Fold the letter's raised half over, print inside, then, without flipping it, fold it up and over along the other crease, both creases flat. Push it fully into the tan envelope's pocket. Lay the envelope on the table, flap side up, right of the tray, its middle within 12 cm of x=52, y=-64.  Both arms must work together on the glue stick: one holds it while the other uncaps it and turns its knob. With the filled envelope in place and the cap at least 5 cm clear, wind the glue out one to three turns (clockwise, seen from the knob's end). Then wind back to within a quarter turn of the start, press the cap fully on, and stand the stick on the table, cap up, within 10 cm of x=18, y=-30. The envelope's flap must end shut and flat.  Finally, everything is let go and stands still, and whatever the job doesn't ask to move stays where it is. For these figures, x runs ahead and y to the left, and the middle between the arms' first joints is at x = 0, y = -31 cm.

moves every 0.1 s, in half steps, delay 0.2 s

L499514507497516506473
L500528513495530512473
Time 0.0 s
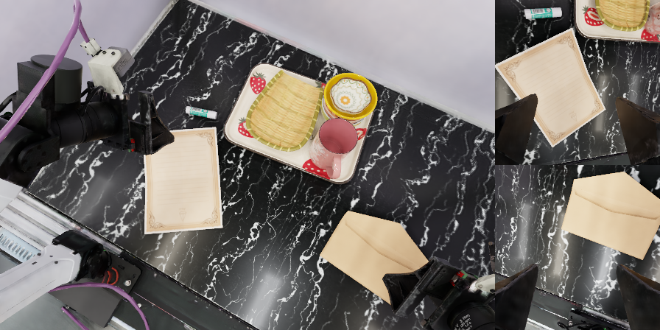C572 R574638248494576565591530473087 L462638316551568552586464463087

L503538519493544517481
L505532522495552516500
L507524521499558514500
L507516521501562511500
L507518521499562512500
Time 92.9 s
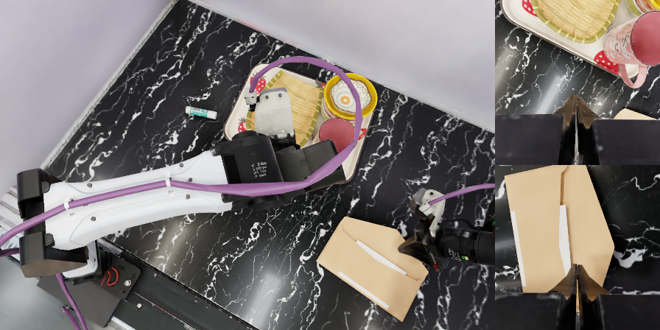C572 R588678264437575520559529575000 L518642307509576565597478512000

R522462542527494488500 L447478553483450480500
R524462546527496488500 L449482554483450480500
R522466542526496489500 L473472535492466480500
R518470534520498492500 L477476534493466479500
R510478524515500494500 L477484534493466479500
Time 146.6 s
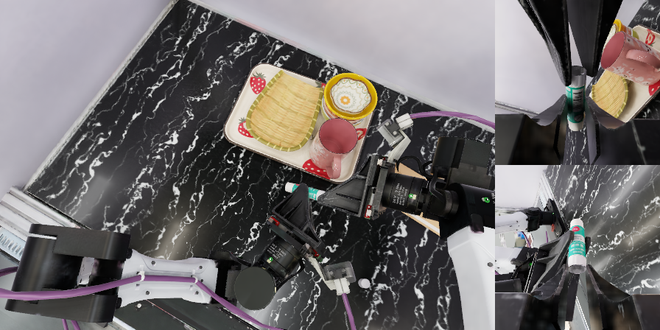C572 R539636283418544536548588503018 L535639286564493577537590477019

R492498497347576569490
R493496499348576568490
R496494500349576566490
R496490500350574563490
R498492501378562551490
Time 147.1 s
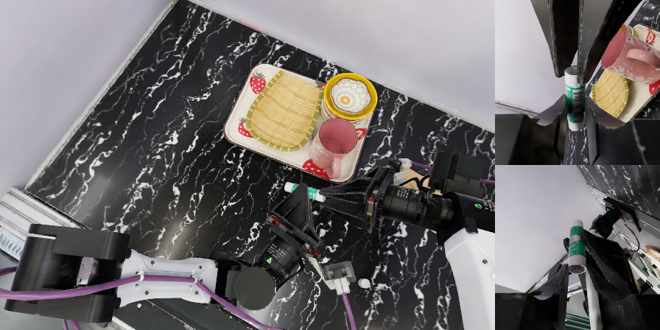C572 R539637283417543536496559420018 L534639286563494577537590477019

R503496501404548541490
R503496501441530524490
R503496501465518514490
R501496502480510508490
R500496500487506505490
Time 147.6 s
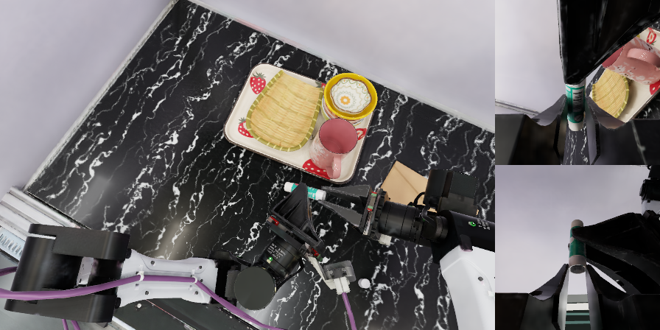C572 R539637283417543535464506407018 L534639287563494578537590477019

R499496498491504505490 L503500496
R501496497495504503490 L503500496
L503500496
L503500496
L503502496
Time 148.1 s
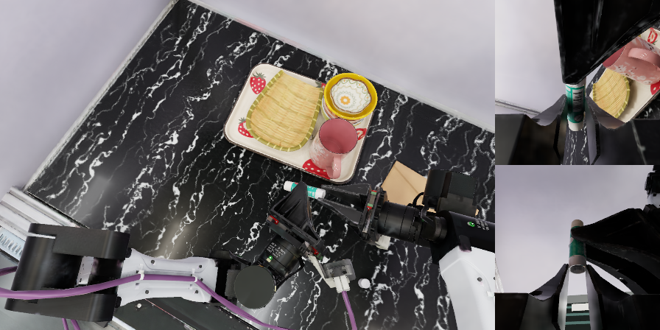C572 R539637283417543535462501408018 L534639287563493578537590477019

L503502496
L503502496
L503502496
L503504496
L501502497
R500500500500498500529 L502504499
R500500500500498500529 L502504499
R500500500500498500526 L502504499
L499504503
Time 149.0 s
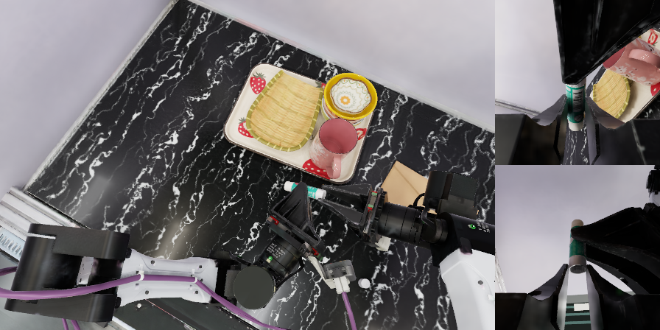C572 R539637283417543535461500408043 L535638286564493577538590477019

L497504508
L497504508
L497504506
R498500501539480484500 L497504504
R499500503577460466500 L497502504
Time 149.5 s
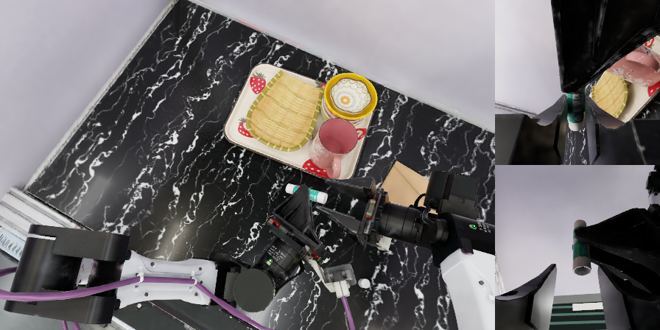C572 R539637283417543535462501408045 L535638285564493576538590477019

R500504504613442452500 L497502504
R501510502627432445500 L497502504
R501516497634428441500 L497502504
R499518494637426439500 L499502503
R498518492642424439500 L499502503
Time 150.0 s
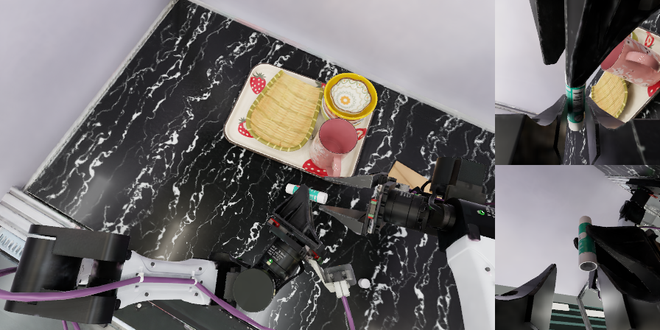C572 R540635284417543536495559419045 L535638285564493576538590477019

R495520494643422436500 L499502503
R494522497643422436500 L497502504
R495522498644422435500
R498522501644424435500
R499516503646424434500
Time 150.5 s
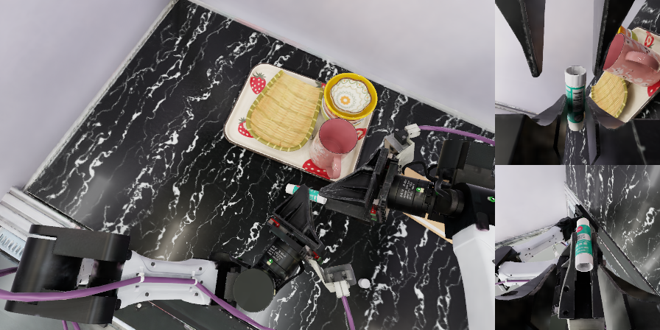C572 R539635283417542536544590497045 L535639285564493576537590477019

R499504503651424434500
R498496501654424432500
R500498500654424432500
R501506502652424432500
R500508509626438443500
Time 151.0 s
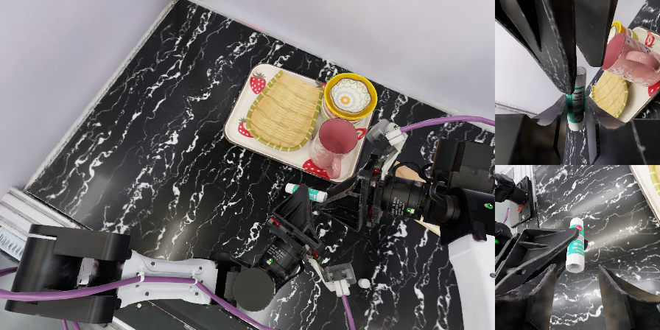C572 R539636282416542535551537578045 L535639286564493577537590477019

R498506513600450454500
R496504514563470469500
R496506509539482480500
R497508504520492487500
R497510499511496490500
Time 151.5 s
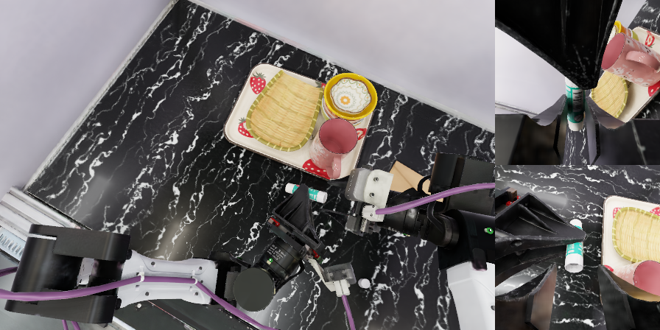C572 R539635283416542535527477593045 L535639286564493577537590477019

R497510499507498492500
R496510497503498494500
R496508497
R499504498
hold
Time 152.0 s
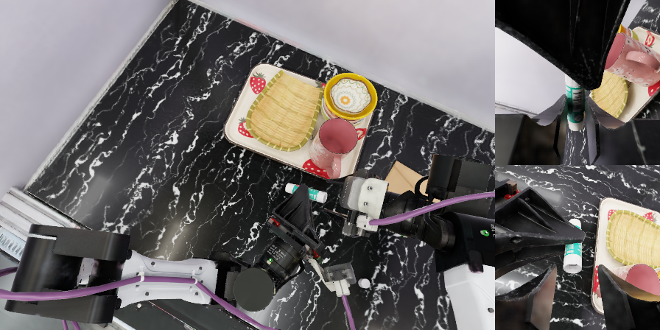C572 R539636283417543535524472593045 L535639286564493577537590477019

hold
hold
hold
R500500500500500500460
R500500500500500500460
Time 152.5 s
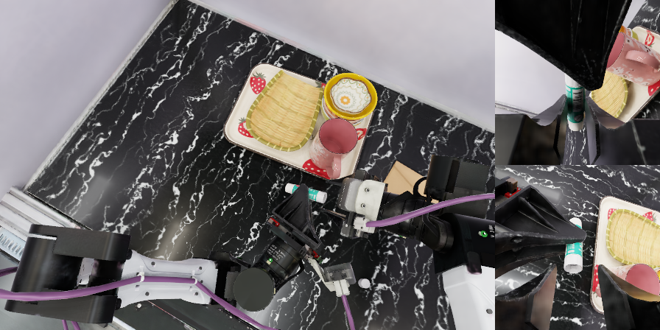C572 R539636283417544535524472593045 L535639286564493577537590477019

R500500500500500500467
R502496504503502501483 L503498496
R502496504501502502483 L503498496
R502496504503502501483 L503498496
R502496504462522518490 L503498496
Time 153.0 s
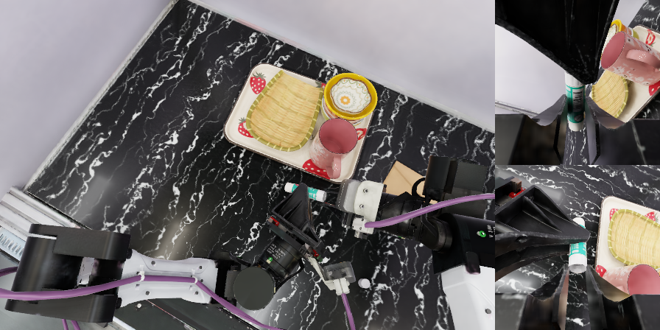C572 R539637283417544534524472593018 L535639286564493577537590477019

R502496504421542535490 L503498496
R502496504386560549490 L501498497
R500496504366570559490
R499496503356574562490
R498496501353576564490
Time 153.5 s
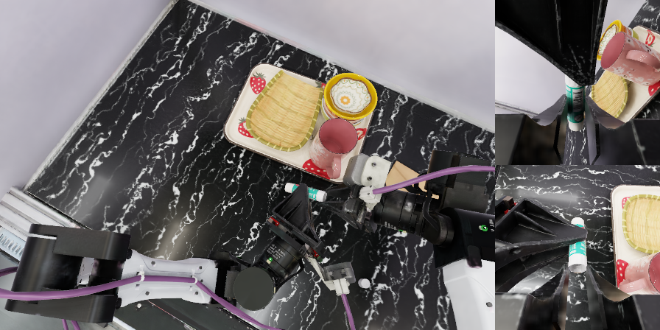C572 R539637283417544535544513589018 L534639286563493577537590477019

R498496501350576568490
R496496502348578568490
R496496502347578569490
R495494503347578569490
R496494505347578569490
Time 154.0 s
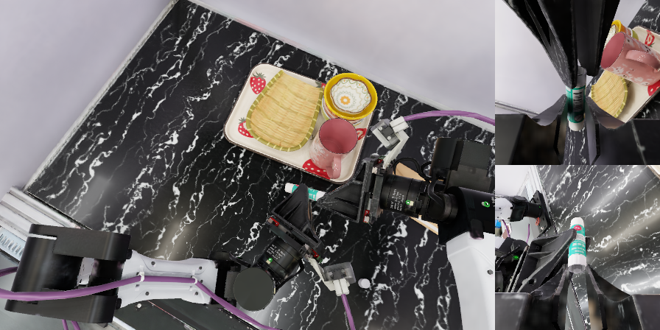C572 R539637282418544536554581522018 L535639286564493577538589476018

R496496505348578571490
R496496505346578572490
R498496505346578572490
R498494505348578568490
R500490504349578566490
